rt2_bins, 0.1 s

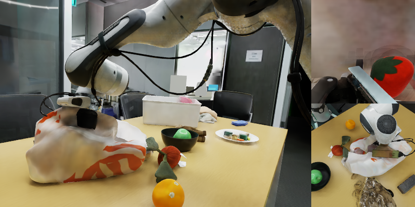R 622 186 31, -17 30 -94, -70 -71 -10, 59. Camera 95 475 317, 62 -77 -14, -77 -64 7

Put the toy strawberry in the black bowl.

0 127 127 129 127 128 128 198
